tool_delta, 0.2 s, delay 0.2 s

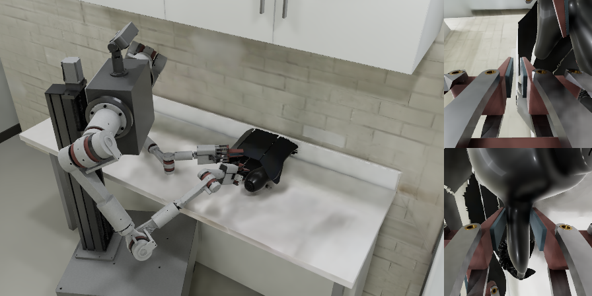R 100 1229 1589, 55 51 66, -33 86 -40, 32. L 79 1150 1644, 100 -1 8, 1 100 4, 9. Camera 1290, 0 56 83, 100 0 0

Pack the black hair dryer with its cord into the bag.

R494495506501504506468 L500500500500500500493
